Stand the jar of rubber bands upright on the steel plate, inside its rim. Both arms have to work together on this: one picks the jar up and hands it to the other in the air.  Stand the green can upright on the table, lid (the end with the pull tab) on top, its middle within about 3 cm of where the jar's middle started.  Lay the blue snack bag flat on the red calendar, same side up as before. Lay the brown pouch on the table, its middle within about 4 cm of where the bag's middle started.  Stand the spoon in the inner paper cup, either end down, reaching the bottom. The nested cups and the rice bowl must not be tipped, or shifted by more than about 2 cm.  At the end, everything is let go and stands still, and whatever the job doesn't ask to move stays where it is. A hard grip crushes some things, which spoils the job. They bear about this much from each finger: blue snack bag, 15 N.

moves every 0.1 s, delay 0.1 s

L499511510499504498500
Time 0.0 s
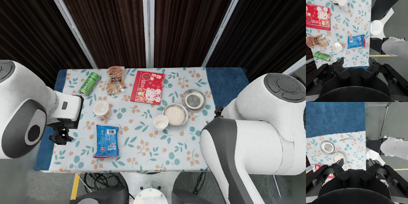C567 R556648278499600496495496400085e554559163 L432647287500600497497497400085e429559171

L499522520498508495500
L498531528497510493500
L499520520498507495500
L500515518499506496500
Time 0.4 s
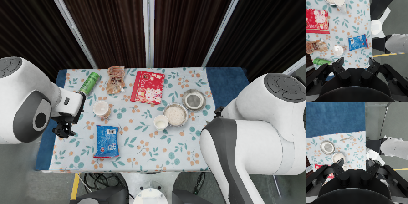C567 R556648278499600496495496400085e554559163 L431656294505600494486495401085e428554183

L500517520499509495500
L498528527498510493500
L498522521498506495500
L500516519499506495500
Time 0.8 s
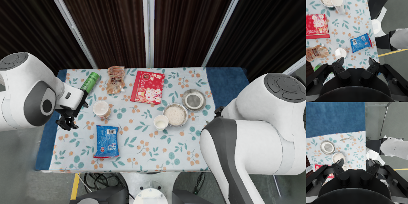C567 R556648278499600496495496400085e554559163 L430665302511599491474494404085e427552198

L501517520499509494500
L498527527497510494500
L498522522498507496500
L500516520499506496500
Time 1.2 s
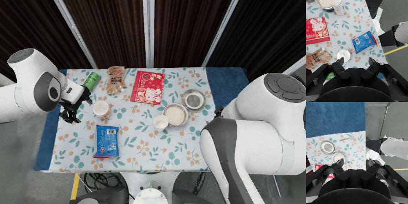C567 R556648278499600496495496400085e554559163 L430674310517598486462494408085e427552214

L499517520499508494500
L497527525497510493500
L499522521497507495500
L500517519498506496500
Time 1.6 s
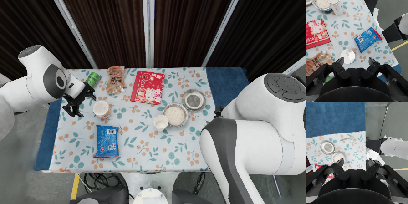C567 R556648278499600496495496400085e554559163 L429683318522596482451495413085e429556230

L499517519499508495500
L497527523498509494500
L499523519498507495500
L500515514498506496500
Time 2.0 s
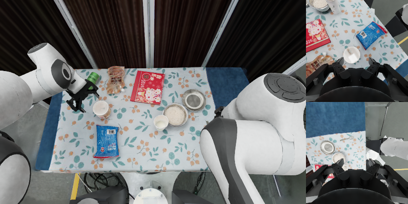C567 R556648278499600496495496400085e554559163 L428691326526594477441496419085e430562244

L500511510499505496500
L499515510499504496500
L500515509499504497500
L501509507499503498500
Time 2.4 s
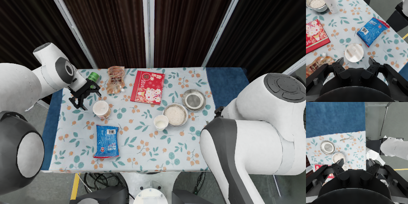C567 R556648278499600496495496400085e554559163 L428697330529592474435498424085e430567252

L501506506499502498500
L499507504499502498500
L499507504499502498500
L501506505500502499500
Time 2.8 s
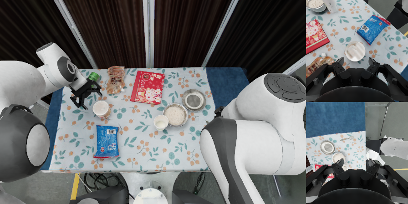C567 R556648278499600496495496400085e554559163 L428700332530591471433499426085e429570256

L501506505500502499500
L500505503
L499503502
hold
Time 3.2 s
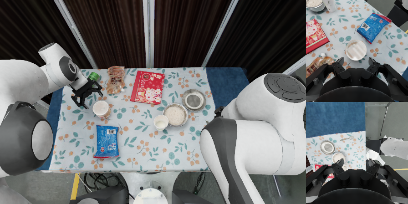C567 R556648278499600496495496400085e554559163 L428702333530591471431499428085e429572258

hold
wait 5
L504509497
L507517495
L506515496
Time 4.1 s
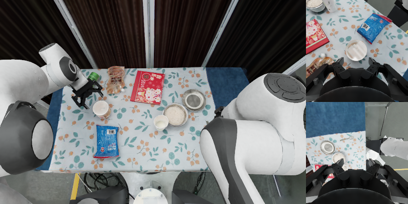C567 R556648278499600496495496400085e554559163 L429704332530591470431499428085e429572258

L504513497
L503509497
L504513495
L503510497
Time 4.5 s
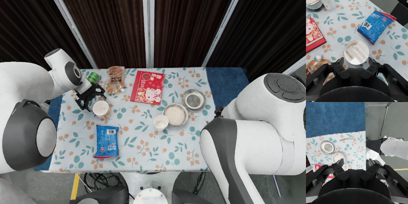C567 R556648278499600496495496400085e554559163 L431709331530590470431499428085e430573260

L502507499
L502505499
L503508498
L503509497
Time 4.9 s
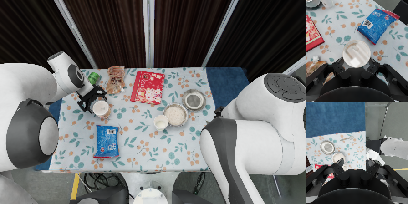C567 R556648278499600496495496400085e554559163 L432712330530590470431499428085e430574261

L502508498
L502507498
L501504499
L501502499
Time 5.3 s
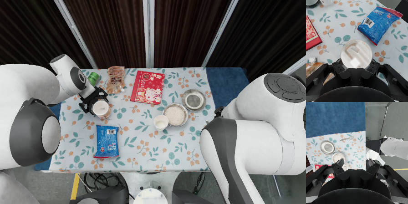C567 R556648278499600496495496400085e554559163 L433715329530591470431499428085e430575262

hold
hold
hold
L500500500500500500460
L500500500500500500460
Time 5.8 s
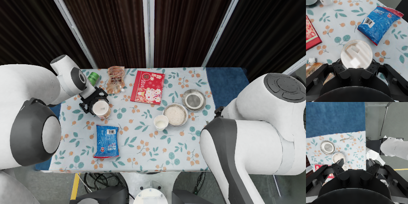C567 R556648278499600496495496400085e554559163 L433715329530591470431499428084e430575262

L499500500500500500460
L500501499500500500460
L500500500500500500460
L500500500500500500460
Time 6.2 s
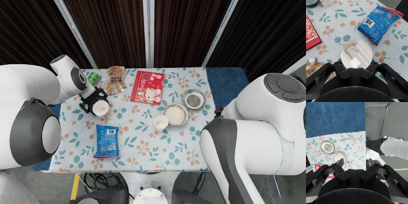C567 R556648278499600496495496400085e554559164 L433715329530591470431499428077e430575262

R490504511501502503500 L501488500
R480508522502503507500 L502476500
R476510526502503508500 L502468500
R478509525501504508500 L513473500499497500490
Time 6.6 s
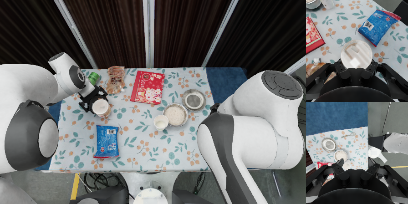C567 R551650284493600498493497400085e555558168 L434709329531591471431500428077e431573260

R478507524502504508500 L525481501499495500490
R477508524502504508500 L532484502500495500490
R478510524502504507500 L532483503500494500490
R479508524502503507500 L529484502500493500490
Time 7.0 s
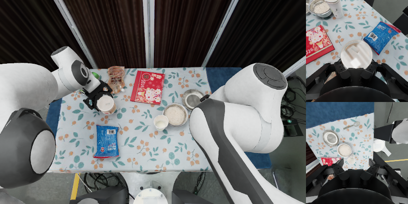C567 R542653293482598501487499401085e556554178 L444701330532590472436500423077e433569255

R478508525502503508500 L532485502500493500490
R486505516501502505500 L521490502500496500490
R487506516501502505500 L520490502500496500490
R483505519502503506500 L523489503500494500490
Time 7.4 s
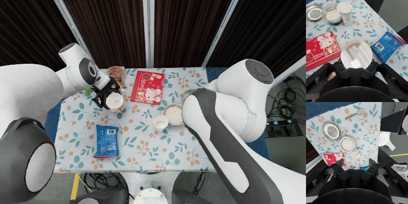C567 R535656301473596504483500401085e556552188 L454696331535590475442499418077e435566251

R476509526502504508500 L535484503501493500490
R486508516501502505500 L524488501500496500490
R487505515501502505500 L518491501500496500490
R484504518502503506500 L521489504500494500490
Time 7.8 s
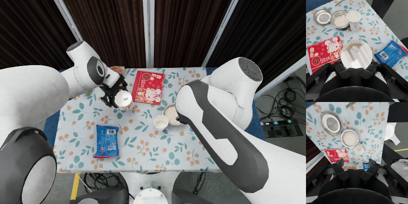C567 R528659309466594508479500402085e556552196 L465692331536590478448500414077e438564248

R476509526502504508500 L536483505500493500490
R485509517501502505500 L525488502500496500490
R487506516502502505500 L518491502500496500490
R484504519502503506500 L521489504500494500490
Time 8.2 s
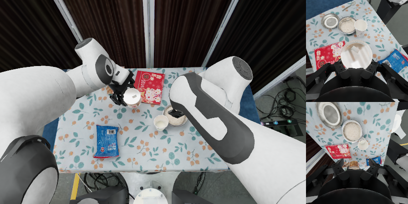C567 R521662316458590511475500403085e555552204 L475687333538590480455500411077e440563246

R478508524502503507500 L534484503500494500490
R486509517501502505500 L525488502500496500490
R490504513501502504500 L514493502500497500490
R491502510501502504500 L511494503500497500490
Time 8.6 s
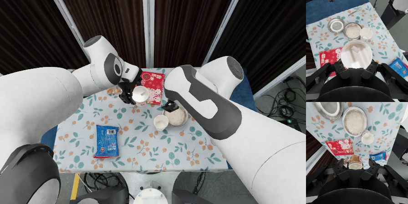C567 R514664323452586515471500404085e553553211 L485683333539591483461499408077e441563244

R489504513501502504500 L517492503500497500490
R491506511501501503500 L515492502
R493503508501501502500 L508494502500498500490
R494501506 L507494502500498500490
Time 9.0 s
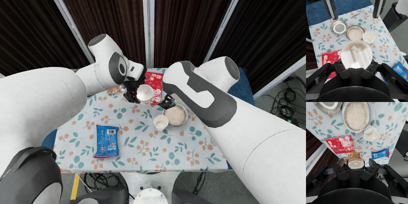C567 R510665327448584517469500405085e552553215 L491681334539591484464499407077e442563244

R495502506501501502500 L508494501500498500490
R496503507 L508495501
R496503507501501502500 L507496501500498500490
R495503506 L507495502
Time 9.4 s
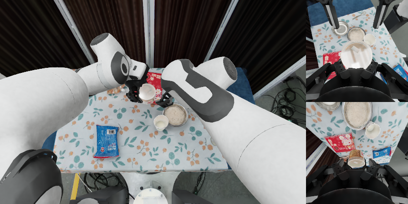C567 R508665329447583518468500405085e551554217 L493680334540591485467499406077e443563243

R496502503 L505496502
R499502502 L502497501
R500500501
hold
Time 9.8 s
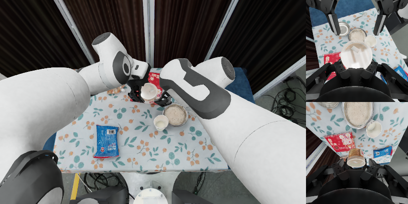C567 R507666330446582519468501405085e551554218 L495679335540591486467499405077e443563243

hold
hold
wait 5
R495508502
R490517504
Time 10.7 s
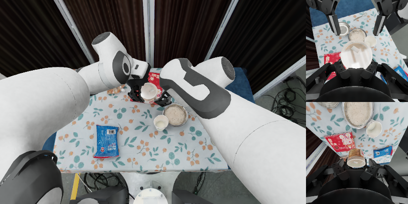C567 R507666330446582519468500405085e551554219 L495679335540591486468499405077e443562243

R491515504
R492512504
R493507503
R491511502
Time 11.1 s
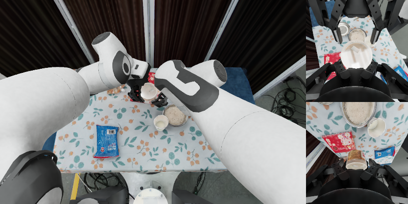C567 R504672332446582519468500405085e549556223 L495679335540591486468499405077e443562243

R494509502
R496505502
R497504502
R496507501
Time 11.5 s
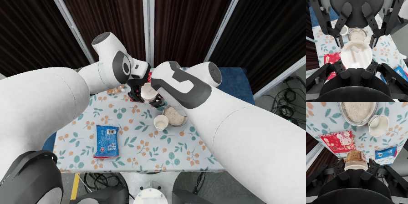C567 R502675332446582519468500405085e548557226 L495679335540591486468499405077e443562243

R495507502
R495505501
R495505502
R497504501
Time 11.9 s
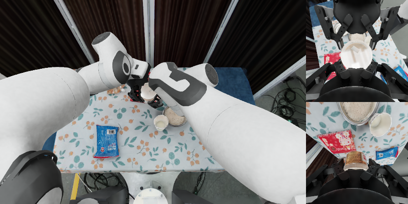C567 R500678333446582519468500405085e547558228 L495679335540591486468499405077e443562243

R498502501
hold
hold
hold
R500500499500500500460
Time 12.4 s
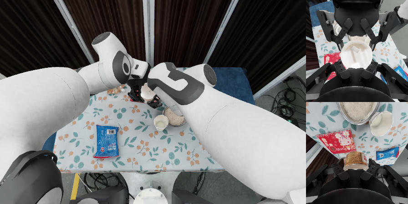C567 R499679333446582519468500405085e546558229 L495679335540591486468499405077e443562243

R500499499500500500460
R500499499500500500460
R500500499500500500460
R500500499500500500460
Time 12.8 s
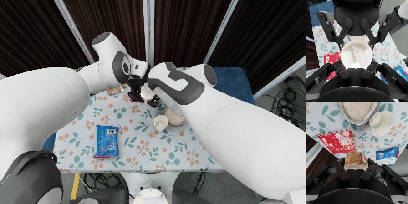C567 R499678333446582519468500405076e546558229 L495679335540591486467499405077e443562243

R500500499500500500460
L500500500500500500514
L500500500500500500508
L500499501500500500508
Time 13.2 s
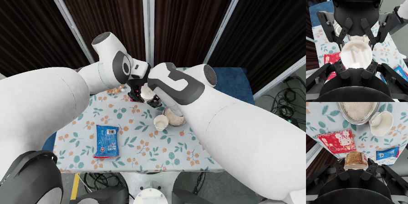C567 R499678333446582519468500405076e546558229 L495679335540591485467499405079e443562243

hold
R515499497 L494493502
R529500493 L488486504
R530501491 L487485504
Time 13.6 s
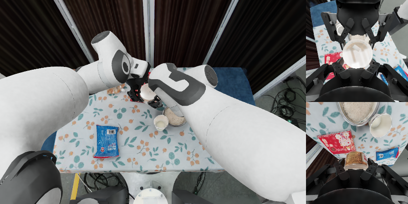C567 R502679332446582519468501405076e547558228 L494677335540591486468499405085e443562243

R527505498500503501490 L488487503
R525510504500507500490 L490490502
R534515506500508500490 L488487503
R522509503500504500490 L491490502
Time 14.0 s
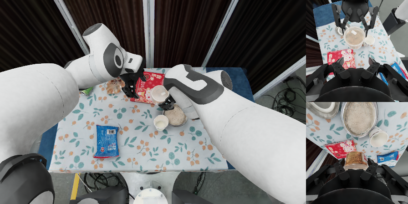C567 R515682331448582522461500408076e550557227 L489671337540591486468499405085e441561241

R520506506500504501490 L493492502
R523507508500507500490 L492492503
R536512509501509500490 L488486504
R525509506500505500490 L490489502
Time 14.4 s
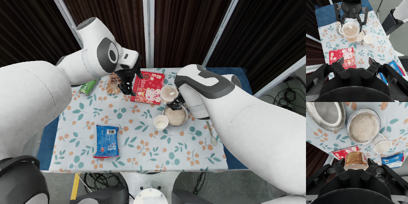C567 R526685334450582527453500412076e551558229 L486667338540591486468499405085e440560240

R521507506500505500490 L497497500
R525507508500507500490 L501503499
R536511509500509500490 L500503500
R525508506500505501490
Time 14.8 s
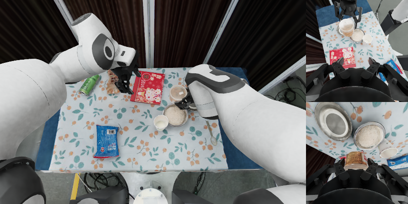C567 R537688336453582532445500417076e553559232 L484665338540590485467499405085e439560239

R520507508501504500490
R524509509501507500490
R536514509500509500490
R525510506500505501490
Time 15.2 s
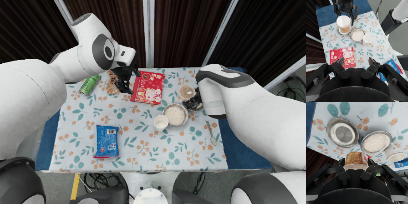C567 R548692338456582536437501422076e554561236 L484665338540591485467499405085e439560239

R518513507500505500490
R517520507500507500490
R524527507500508500490
R518519506501505500490
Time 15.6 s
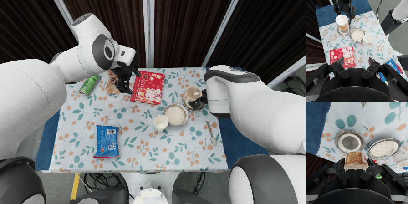C567 R557699340459582540430500429076e556564241 L484665338540591485467499405085e439560239

R511514505501504500490
R504514504500503500490
R505518503500502500490
R506515504500502500490
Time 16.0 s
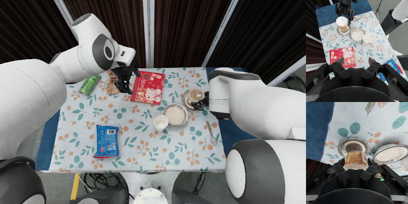C567 R561706341461582542426500433076e557567246 L484665338540591485467499405085e439560239

R506509504
R503507502
R501508502
R500508502
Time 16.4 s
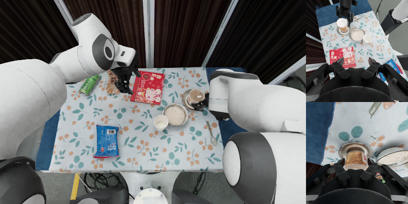C567 R563710341462582543425500434076e558570250 L484665338540591485467499405085e439560239

R501508502
R501508502
R501506502
R501503502
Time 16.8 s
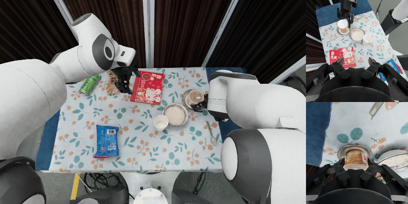C567 R562713341462582542425500434076e558571252 L484665338540591485467499405085e439560239

R501500502
R502500501
R501500501
hold
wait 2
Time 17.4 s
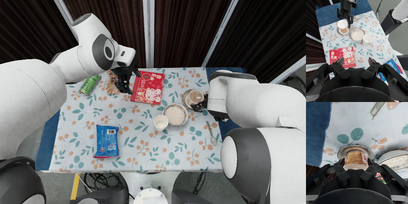C567 R563713342462582543425500434076e558572252 L484665338540591485467499405085e439560239

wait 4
R500500500500501500514
R500500500500501500509
R505489494500500500509
R511477488
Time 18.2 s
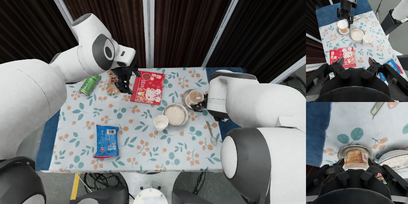C567 R563713342462582543425500434083e558571251 L484665338540591485467499405085e439560239

R514468483
R512467482
R508464485
R506456488
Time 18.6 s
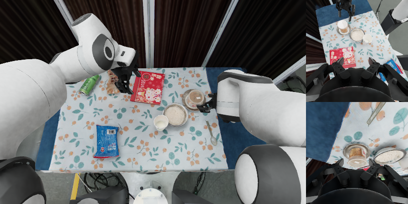C567 R568701337463582543425501434085e559564241 L484665338540591485467499405085e439560239

R503469493
R500491495
R499509497
R499504500
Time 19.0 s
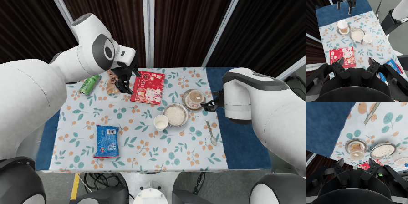C567 R569691334462582543425500434085e560559232 L484665338540591485467499405085e439560239

R500498501
hold
R500502498
hold
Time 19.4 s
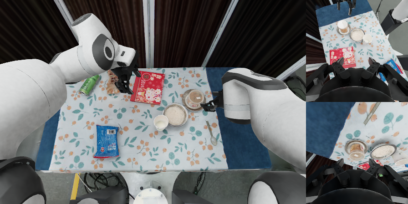C567 R569691334462582543425500434085e560559233 L484665338540591485467499405085e439560239

hold
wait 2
L489508494494497502460
L477516489488495505460
L476515490489497505463
